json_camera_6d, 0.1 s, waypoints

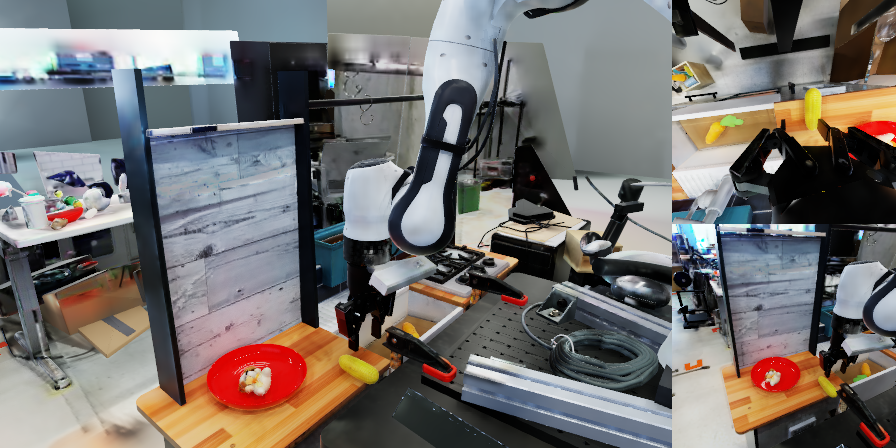R 56 223 853, -1 96 29, -73 19 -65, 59. Camera 635, 0 -95 -30
{"arm": {"position": [0.056, 0.223, 0.853], "rotation": [0.679, 0.221, -0.700, -0.734, 0.192, -0.652], "gripper": 0.059}}

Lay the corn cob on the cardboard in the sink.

{"arm": {"position": [0.056, 0.222, 0.836], "rotation": [0.703, 0.211, -0.679, -0.711, 0.211, -0.671], "gripper": 0.058}}
